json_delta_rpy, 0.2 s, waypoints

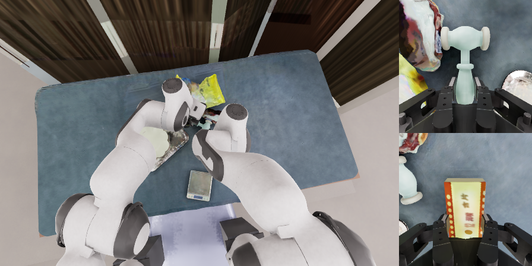R 458 -212 57, -16 15 -98, -77 -64 2, 45. L 612 -131 26, -12 -15 -98, -79 61 0, 27. Camera 322 -104 1009, 22 -5 -97, -20 -98 0

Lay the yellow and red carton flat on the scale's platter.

{"right": {"position": {"x": -60.6, "y": 53.2, "z": 50.0}, "rotation": {"roll": -0.4, "pitch": -4.0, "yaw": -11.0}, "grip": 0.06}, "left": {"position": {"x": 0.0, "y": 0.1, "z": 0.0}, "rotation": {"roll": 0.0, "pitch": 0.3, "yaw": -0.8}, "grip": 0.00}}
